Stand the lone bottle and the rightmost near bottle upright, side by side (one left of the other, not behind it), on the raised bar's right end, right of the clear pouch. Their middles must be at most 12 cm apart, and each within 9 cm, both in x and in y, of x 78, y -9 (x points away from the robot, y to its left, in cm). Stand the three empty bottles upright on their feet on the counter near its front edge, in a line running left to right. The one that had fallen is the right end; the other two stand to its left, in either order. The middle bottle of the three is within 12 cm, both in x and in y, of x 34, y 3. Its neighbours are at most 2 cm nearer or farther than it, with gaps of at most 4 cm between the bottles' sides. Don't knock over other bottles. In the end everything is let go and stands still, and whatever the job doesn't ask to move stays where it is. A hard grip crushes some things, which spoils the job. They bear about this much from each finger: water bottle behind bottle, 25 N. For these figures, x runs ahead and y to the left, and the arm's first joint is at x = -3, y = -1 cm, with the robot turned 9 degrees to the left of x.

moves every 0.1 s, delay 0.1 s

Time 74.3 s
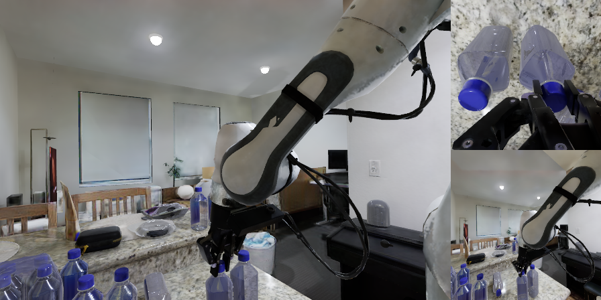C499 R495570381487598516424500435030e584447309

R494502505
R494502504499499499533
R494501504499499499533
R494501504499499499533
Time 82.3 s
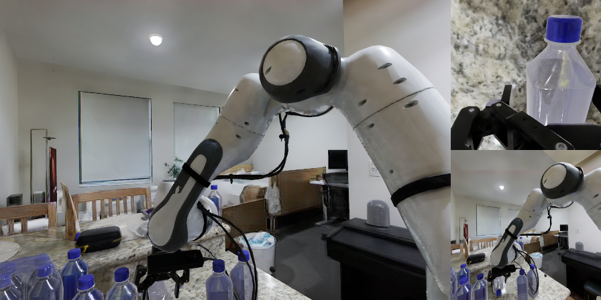C499 R452603405485599508410490457084e537467351

R494507505501501501460
R496506503501501500460
R497504501500500500460
R499504499500500500460
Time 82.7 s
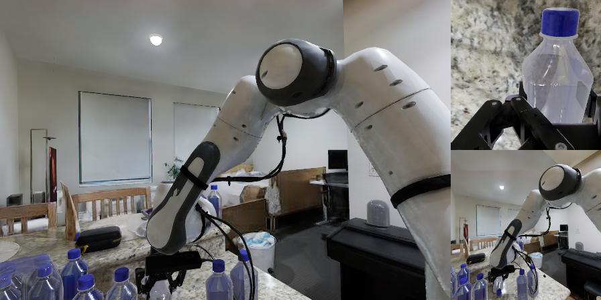C499 R450604406485598510410490458057e536468352

R501504499499500500460
R502504499499500500460
R502504499
R502504499
R502504499
R502504499
R504492498
R505481497
R509461495
R512441493
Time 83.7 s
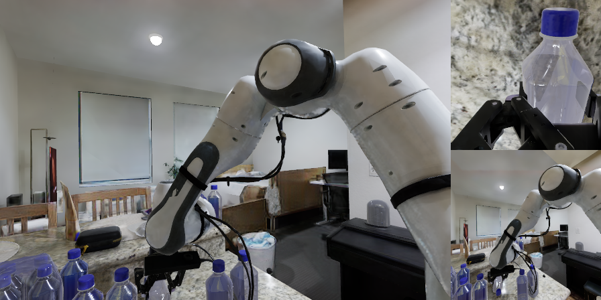C499 R449603406484598510410490457057e537466350

R515432491
R519431487
R519449485
R519468484497499498490
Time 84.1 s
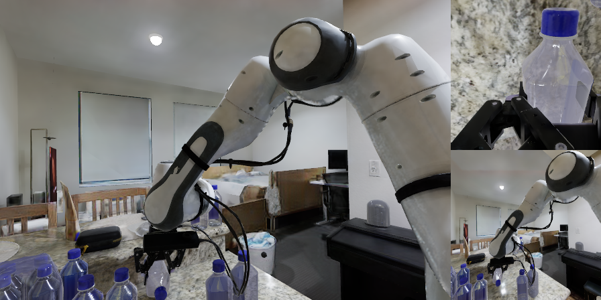C499 R449587407484598512410490459057e541462346

R517484485497498498490
R515492487497498498490
R513494488497498499490
R512492489497498499490
